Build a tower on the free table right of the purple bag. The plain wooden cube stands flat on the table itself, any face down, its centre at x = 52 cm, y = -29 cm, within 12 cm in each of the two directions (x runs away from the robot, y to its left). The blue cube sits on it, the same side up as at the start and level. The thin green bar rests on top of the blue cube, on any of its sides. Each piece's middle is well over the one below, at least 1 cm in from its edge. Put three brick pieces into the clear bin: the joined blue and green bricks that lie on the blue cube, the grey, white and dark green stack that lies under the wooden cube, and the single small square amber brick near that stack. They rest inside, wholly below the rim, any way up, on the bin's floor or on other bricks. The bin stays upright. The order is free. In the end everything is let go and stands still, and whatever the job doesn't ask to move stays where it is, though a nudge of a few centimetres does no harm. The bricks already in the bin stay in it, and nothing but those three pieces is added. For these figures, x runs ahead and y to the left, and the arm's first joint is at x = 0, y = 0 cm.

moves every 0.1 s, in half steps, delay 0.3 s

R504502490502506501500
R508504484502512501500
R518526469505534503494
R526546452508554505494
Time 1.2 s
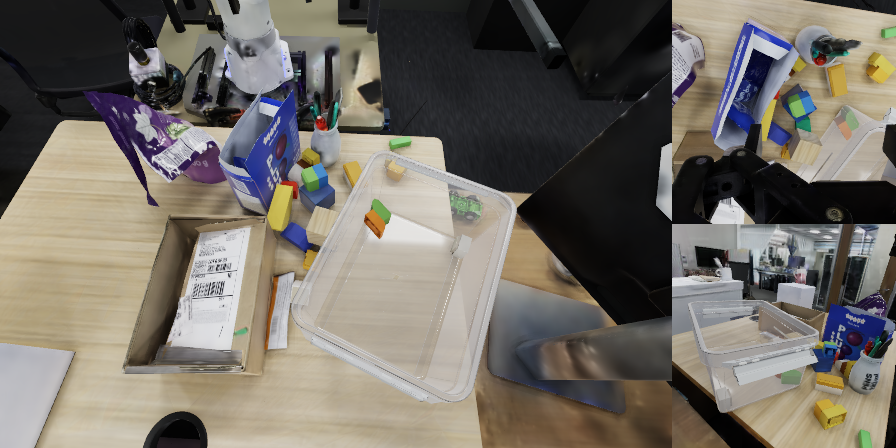C562 R478559357511599495599490506088e446491477

R538582434510576506489
R546610418513588506494
R547636411515596507490
R546652413515598507495
R539664425512600508490
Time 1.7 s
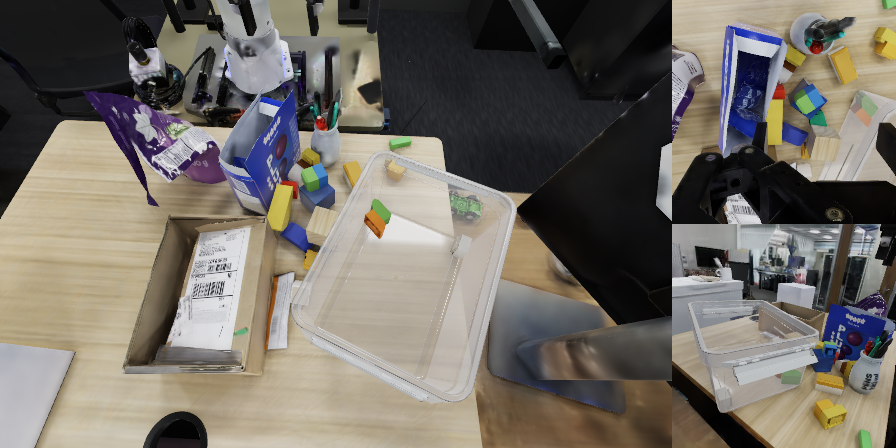C562 R482567351507600496598492479078e450488470

R533668433512600508494
R519656452509590508492
R508642465506580509500
R501608477503556507500
R498578485501536506500
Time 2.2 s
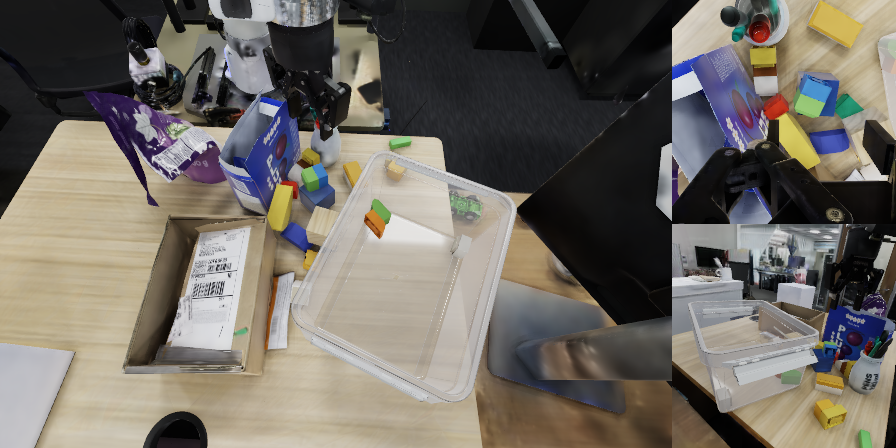C562 R489596339500600500568500426064e459482446

R496544491501520503500
R497518493498510503500
R497504493498504503500
R494496494
R494496494
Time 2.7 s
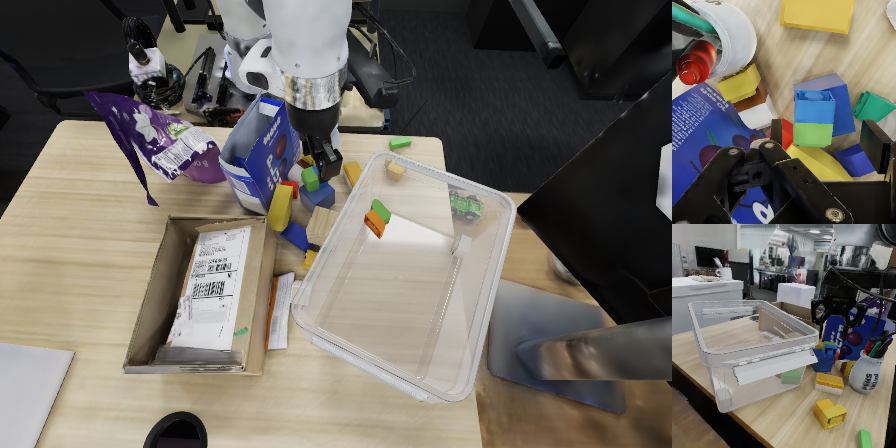C562 R490614337499600504543504410061e459482428

R494496494
R494496494
R498496496
R498496499
hold
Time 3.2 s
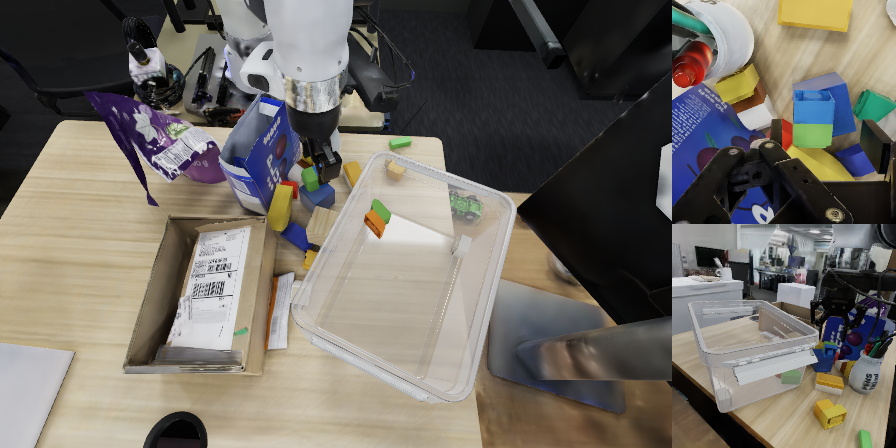C562 R489614336498600503542504409061e459482427

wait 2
R498512503
R497526505
R497540508502502501500
R497554512
R497556512
R498554511
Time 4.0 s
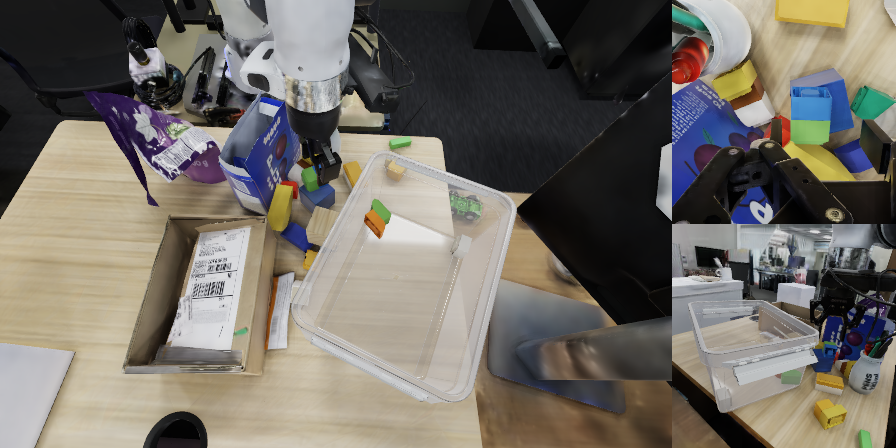C562 R489615336497600503542504409061e459482427

R500540507
R501526506
R501518506
R501512506
R501512506
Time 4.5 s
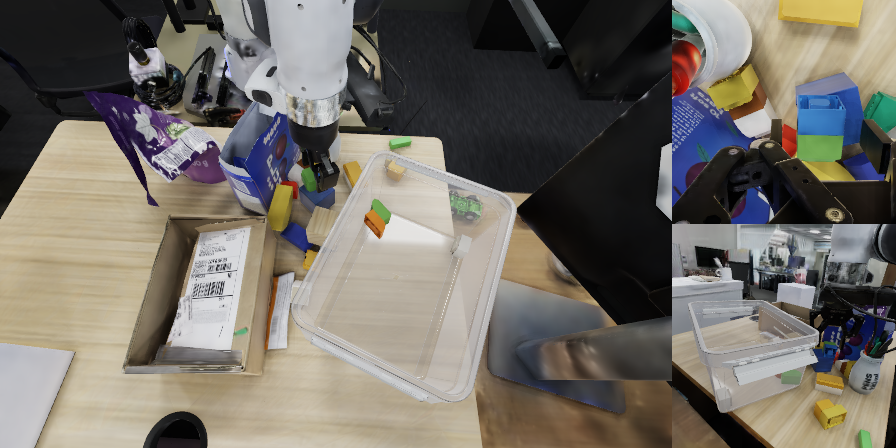C562 R489621337496600503541505409061e458483422

R501512506
R500510504
R500508504
R499506502
R499502502
hold
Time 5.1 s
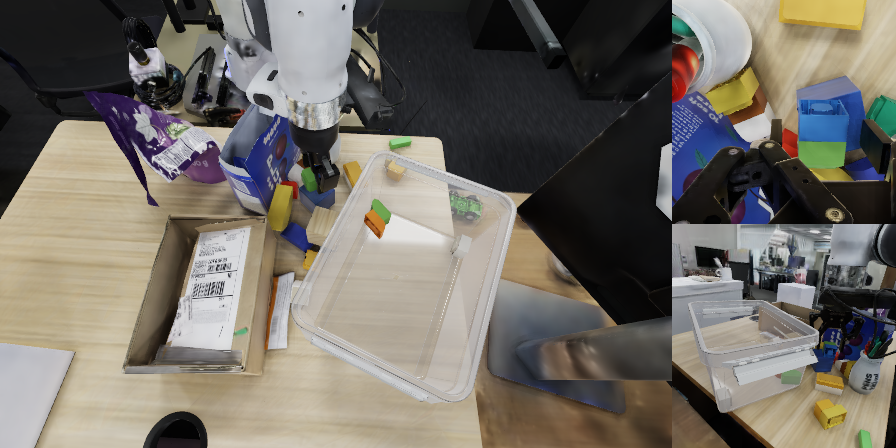C562 R489623337497600504541505409061e458483421

hold
hold
R498498499500500500460
R498498499500500500460
R498498499500500500460
R498498499500500500460
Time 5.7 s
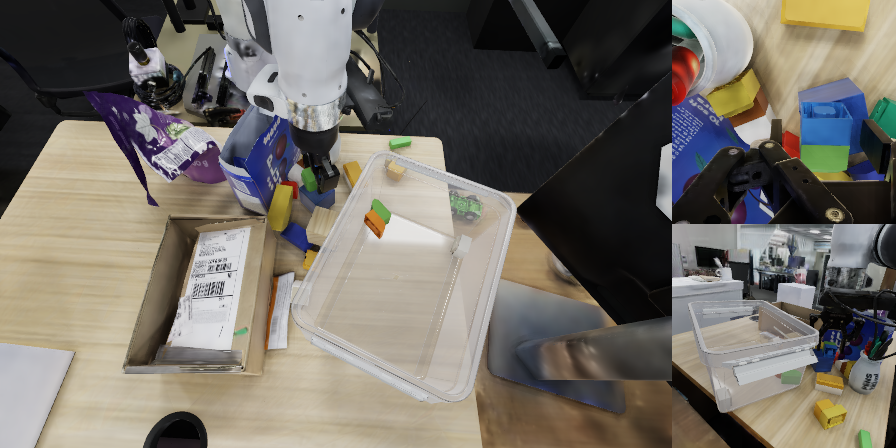C562 R489623337497600504541505409059e458483420

R498498499500500500461
R498498499500500500467
R498498499500500500467
R498498499500500500467
hold
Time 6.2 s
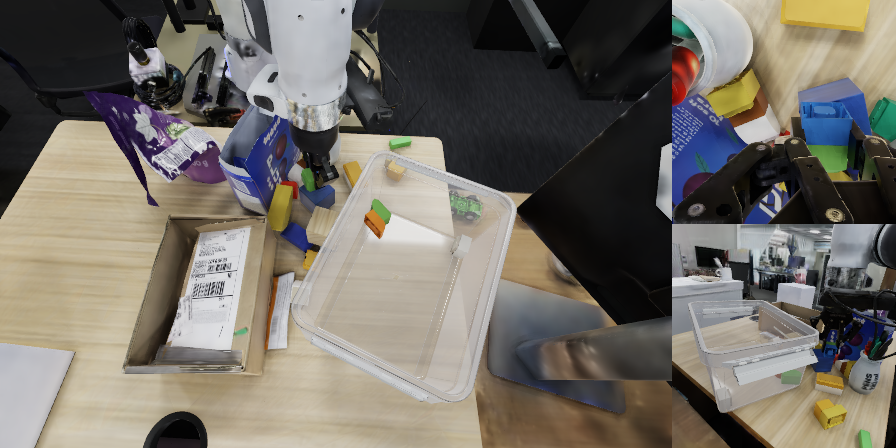C562 R489623337497600504541505409033e458483420

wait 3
R504480500
R504460500
R512416493500502500490
R518378490500506500490
R533344474501510498490
R547326464501514498490
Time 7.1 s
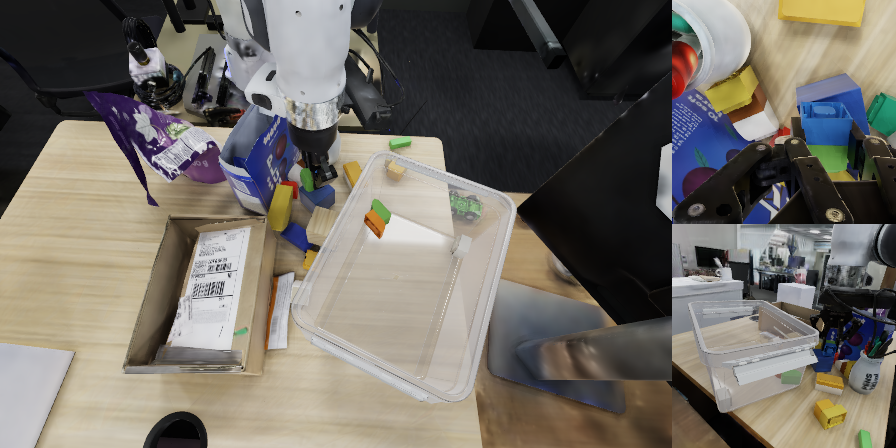C562 R488622337497600503540504409033e458483422

R568336442502516497490
R586356425502520497490
R604400400503520495490
R617440380506520494490
R617508369508518495490
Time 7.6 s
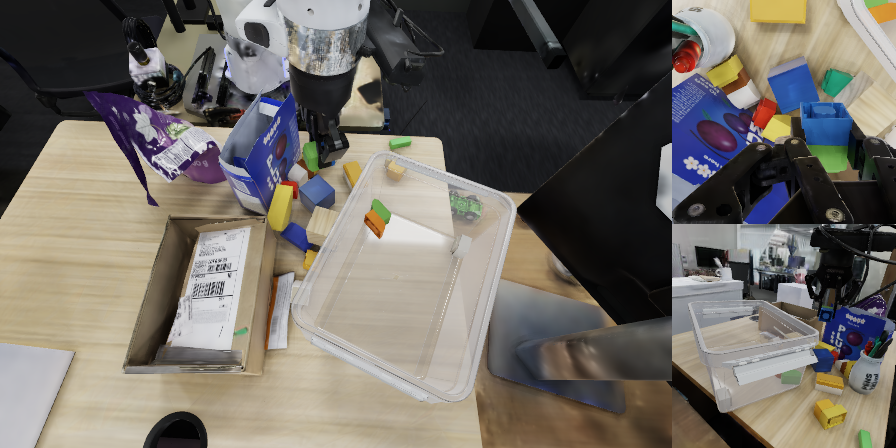C562 R493595329495600500534502406033e460482431

R616562360510520495490
R593622377512522493490
R574660395512524493490
R549684420510524492490
R533692438506524494490
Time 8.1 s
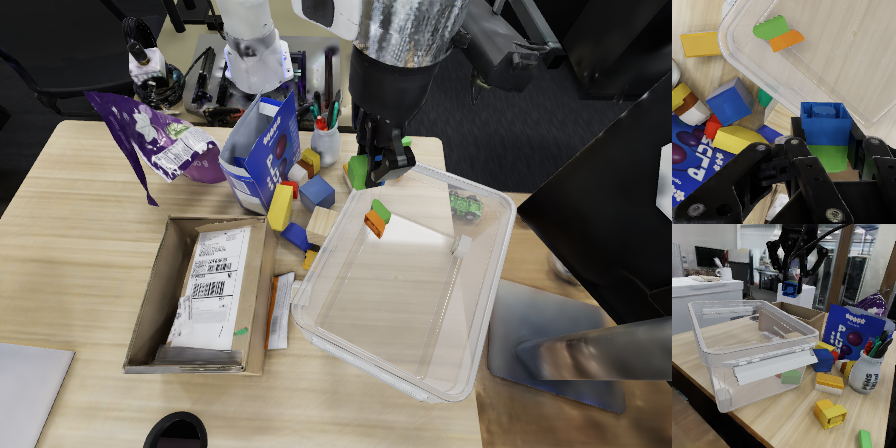C562 R510585309496600497523498403033e458486414

R520678458503520495490
R514660471500518496490
R512626481499512497490
R510598488500508500490
R513568491
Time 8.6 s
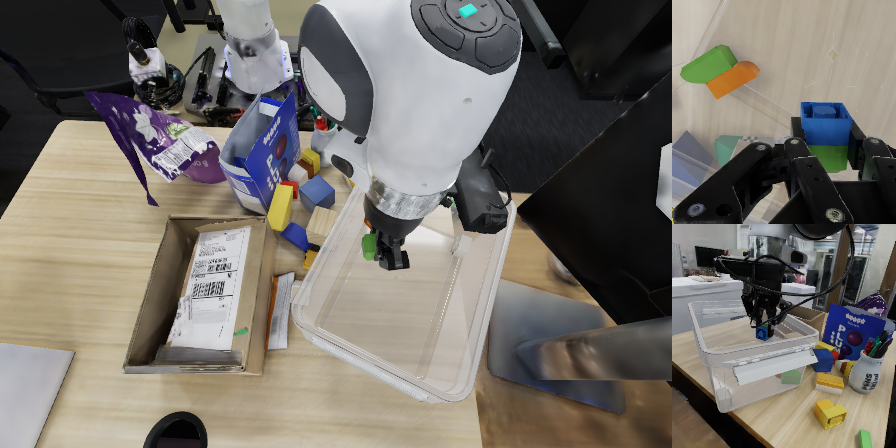C562 R515617297499600501510501401033e458499388

R513548494
R514530493
R513520494
R512514493
R510512495
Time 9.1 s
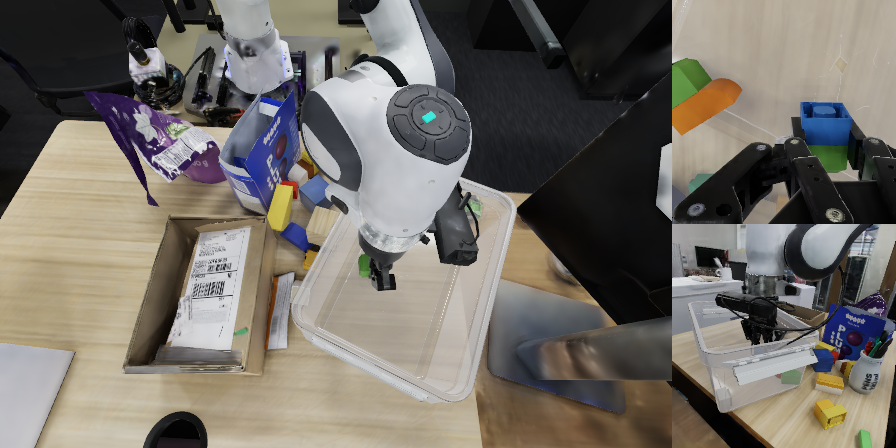C562 R515632296499600502507502400033e459506381

R510512495
R510514495
R509512496
R507510497
R504506498
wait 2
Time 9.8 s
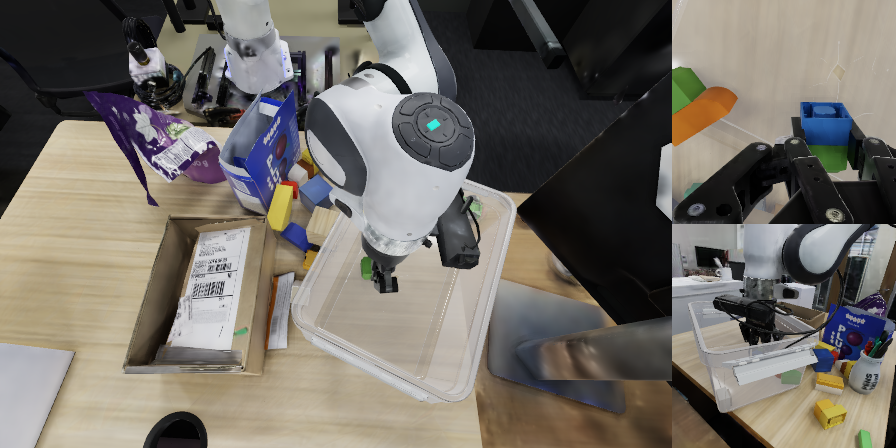C562 R516634296499600501506501400032e460507380

hold
hold
hold
hold
hold
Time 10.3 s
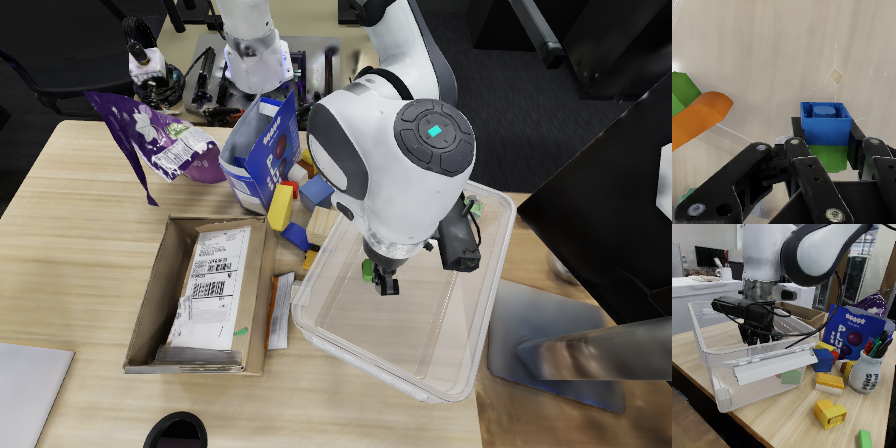C562 R516635295499600501506501400032e460508379

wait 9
R499498502500500500520
R499498502500500500520
R499498502500500500520
R499498502500500500513
R499498502500500500505
hold
hold
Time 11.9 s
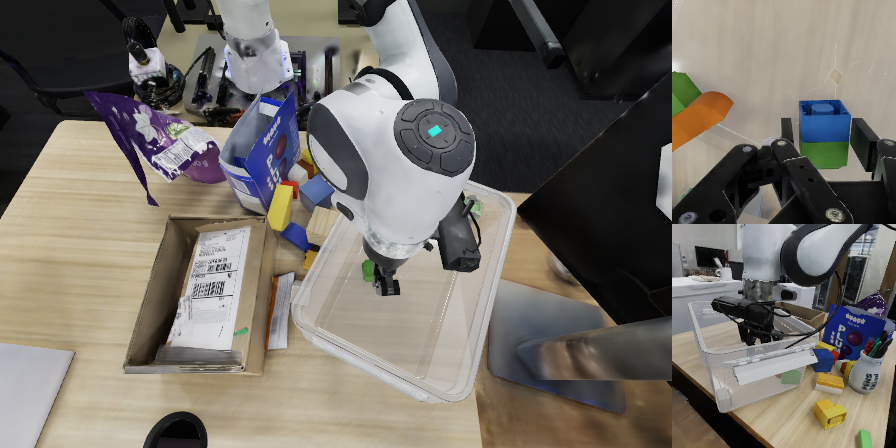C562 R516635295499600501506501400050e460508379

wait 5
R499480502
R500460500
R500416500499504497500
R500378504500508496500
R491340513501514491507
R483318520500518486507
R462316537499520483509
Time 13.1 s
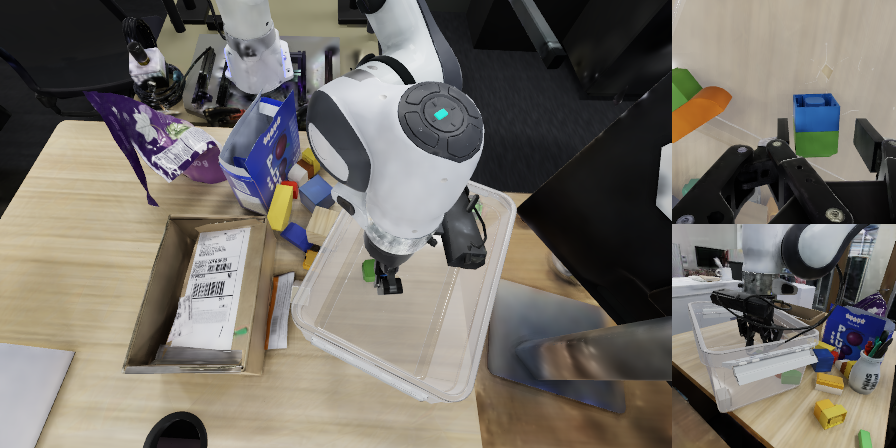C562 R516629294499600500505500400052e460505382

R445322553499520483500
R414356578500518486506
R393386597500518486500
R374448612500518486508
R362498616499520483505
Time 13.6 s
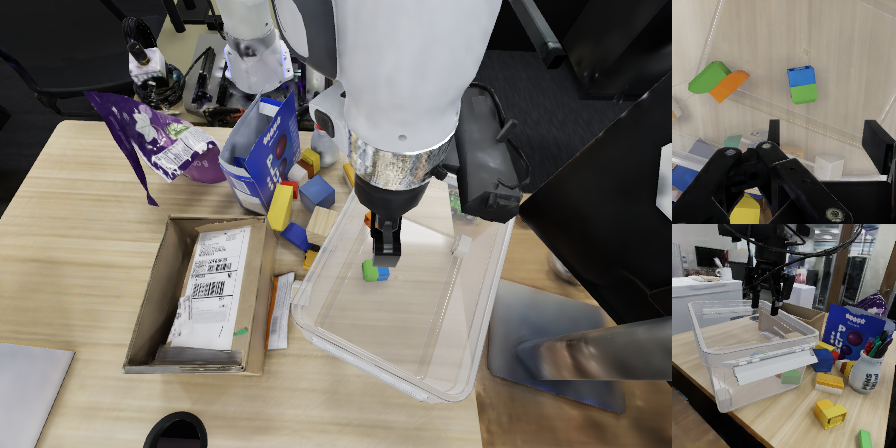C562 R512597296507600497491498400064e457492400

R395572582497522482509
R434624543494524480505
R481644507495520482507
R512644484498516485500
R527612472499508487500
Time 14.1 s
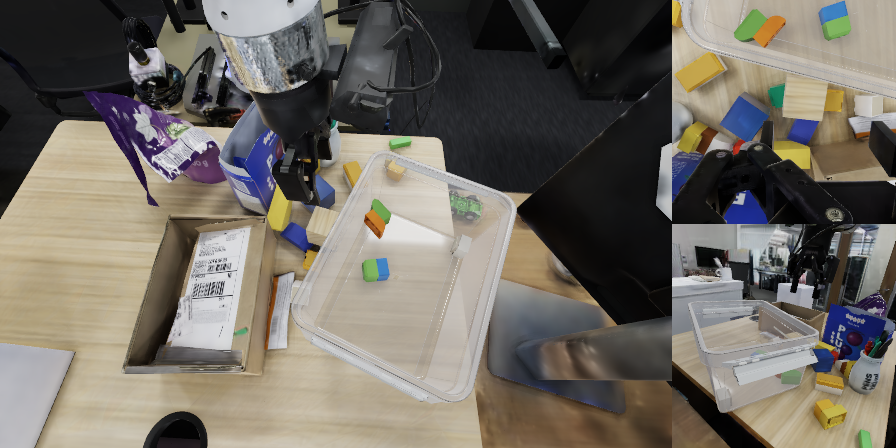C562 R491591313516599496477500403074e456483423

R537584469500504488500
R536548470499502490500
R531522474498500492500
R528504475498500492500
R527496477497500493500
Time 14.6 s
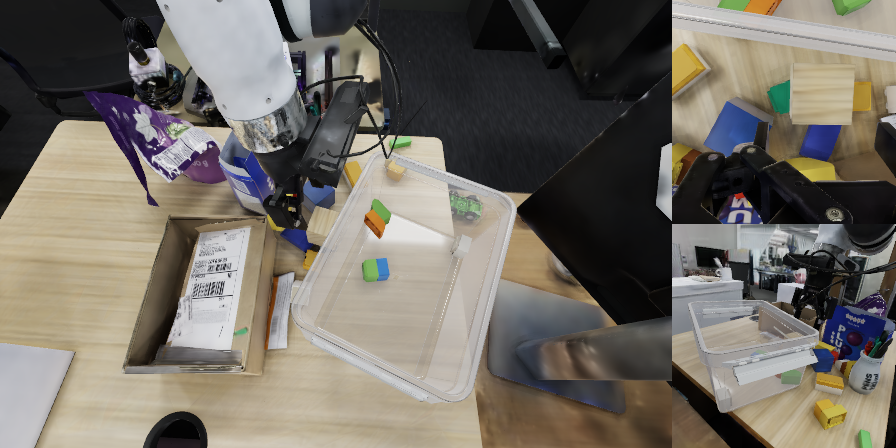C562 R488614315520598493469500405079e454484415

R527496477499500494500
R524496477499500494500
R522498481
R515502484
R508504488
